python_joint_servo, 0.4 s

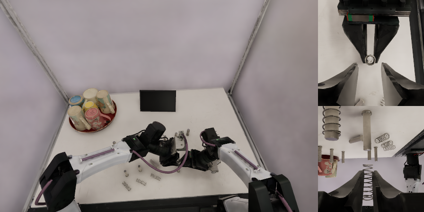R joints 10 74 42 -49 -34 107, 204 -145 95, 4 58 -81, -100 8 2, 14. L joints -55 102 75 -13 32 22, 207 -121 137, -8 -81 -58, -100 7 4, 36. Camera -105 -46 859, 66 -1 -75, -5 -100 -3
right.servo_j([0.170, 1.293, 0.730, -0.858, -0.593, 1.872])
right.gripper.move(0.014)
left.servo_j([-0.956, 1.784, 1.311, -0.220, 0.560, 0.377])
left.gripper.move(0.036)

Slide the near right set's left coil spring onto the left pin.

right.servo_j([0.169, 1.285, 0.722, -0.854, -0.590, 1.868])
right.gripper.move(0.000)
left.servo_j([-0.967, 1.787, 1.346, -0.213, 0.550, 0.370])
left.gripper.move(0.037)
